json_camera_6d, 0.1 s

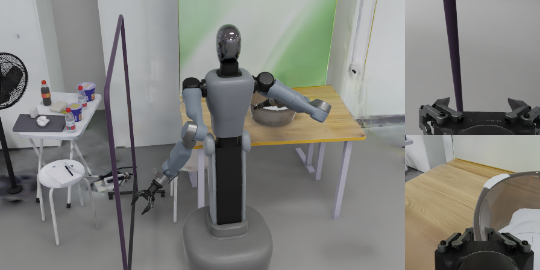R 353 -179 3354, -50 20 84, 77 -34 54, 20. L -362 410 2746, -62 77 -15, -65 -40 65, 102. Camera 1732, 0 -85 -52
{"right": {"position": [0.353, -0.179, 3.354], "rotation": [-0.390, -0.921, -0.017, 0.771, -0.336, 0.541], "gripper": 0.020}, "left": {"position": [-0.362, 0.410, 2.746], "rotation": [-0.438, -0.506, -0.743, -0.646, -0.398, 0.651], "gripper": 0.102}}

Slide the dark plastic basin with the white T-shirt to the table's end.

{"right": {"position": [0.293, -0.186, 3.356], "rotation": [-0.386, -0.922, -0.028, 0.763, -0.336, 0.551], "gripper": 0.000}, "left": {"position": [-0.362, 0.410, 2.746], "rotation": [-0.438, -0.506, -0.743, -0.646, -0.398, 0.651], "gripper": 0.103}}
